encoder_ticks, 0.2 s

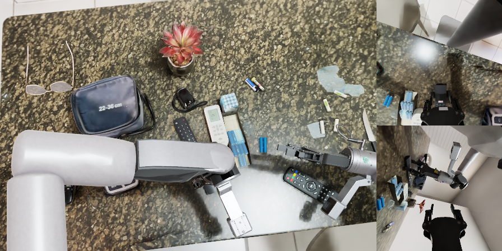R joints 14 77 -50 -83 -81 -30 -80, 332 -236 190, 21 97 11, -35 -3 94, 55. L joints -88 5 114 -96 -6 23 -65, 294 -60 26, 2 1 -100, -39 92 0, 51. Camera 182 3 986, 27 -1 -96, -5 -100 0
2204,2927,1477,1107,1130,1702,1142,55,1044,2107,3350,952,1985,2305,1313,51

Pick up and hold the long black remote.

2198,2926,1484,1107,1128,1700,1142,56,1044,2107,3350,952,1985,2305,1313,50
